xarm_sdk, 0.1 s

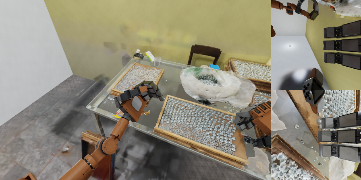R 419 -526 69, 9 5 -100, -90 43 -6, 16, tips -136 -55 128, -124 -85 120, -94 -106 117, -70 -129 104. L 527 -66 256, -45 -56 70, 42 -82 -39, 35, tips -133 63 126, -131 104 125, -107 130 124, -81 152 113. Base. Camera 85 2 649, 74 0 -67, -1 -100 0
right.set_servo_cartesian([418.5, -525.5, 68.7, -176.6, 4.6, -115.1])
right.set_gripper_position(123)
right.move_thumb(-135.6, -55.3, 128.4)
right.move_index(-123.5, -85.0, 120.4)
right.move_middle(-93.6, -105.6, 117.0)
right.move_ring(-70.5, -128.9, 104.3)
left.set_servo_cartesian([526.6, -66.1, 256.5, -29.5, 36.8, -171.8])
left.set_gripper_position(245)
left.move_thumb(-132.6, 63.1, 126.0)
left.move_index(-131.4, 103.8, 124.9)
left.move_middle(-107.1, 130.0, 124.4)
left.move_ring(-81.0, 152.1, 112.6)
base.move(0.0, 0.0, 0.0)

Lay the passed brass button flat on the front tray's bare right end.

right.set_servo_cartesian([418.6, -525.6, 66.3, -176.7, 4.7, -115.2])
right.set_gripper_position(113)
right.move_thumb(-134.8, -54.8, 129.1)
right.move_index(-123.4, -84.9, 120.5)
right.move_middle(-93.7, -105.7, 117.0)
right.move_ring(-70.4, -128.8, 104.3)
left.set_servo_cartesian([526.7, -66.0, 256.6, -29.5, 36.8, -171.8])
left.set_gripper_position(239)
left.move_thumb(-132.6, 63.8, 125.3)
left.move_index(-132.2, 104.5, 125.0)
left.move_middle(-107.5, 130.5, 124.5)
left.move_ring(-80.8, 151.9, 112.6)
